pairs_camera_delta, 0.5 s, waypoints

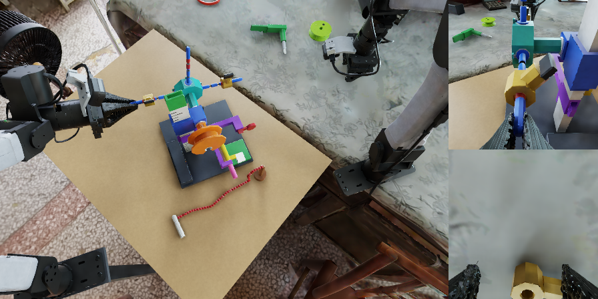R 360 -230 809, -1 40 91, 3 -91 40, 60. L -204 -97 617, 91 -21 37, 35 87 -35, 8. Camera 709, -2 -37 -93

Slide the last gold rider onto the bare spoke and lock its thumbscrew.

R: position x=+9 y=-8 z=+14 rotation rx=+3.3 ry=+1.4 rz=+3.6 grip=+1 | L: position x=-1 y=+2 z=+2 rotation rx=-1.3 ry=-1.0 rz=+0.5 grip=-3
